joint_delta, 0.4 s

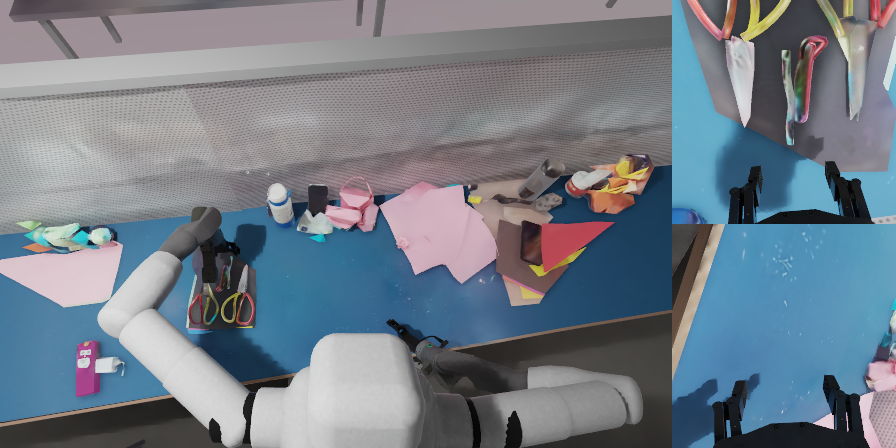R joints 42 78 -110 -137 -41 34 15, 214 -142 73, 46 39 -80, 61 52 60, 72. L joints -94 54 126 -68 50 -58 -21, 453 418 84, 0 1 -100, -5 100 1, 61. Camera 56 57 1256, 40 0 -92, 2 -100 1

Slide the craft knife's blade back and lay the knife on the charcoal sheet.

R500500500500500500500501 L479497528494492507508501
